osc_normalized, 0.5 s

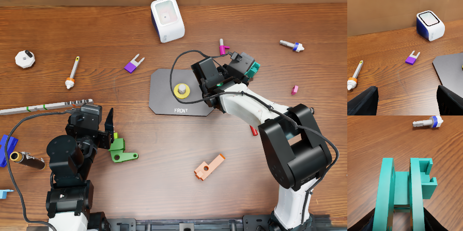R 450 -171 64, 58 -56 -59, -64 -76 10, 37. L 299 227 186, 93 -16 -33, -20 -98 -7, 57. Camera 49 44 896, 31 -1 -95, -2 -100 0

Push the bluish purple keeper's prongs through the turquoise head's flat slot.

[0.048, 0.076, 0.055, 0.016, 0.239, 0.253, 1.00, 0.369, -0.051, -0.124, 0.049, 0.159, -0.219, -0.14]
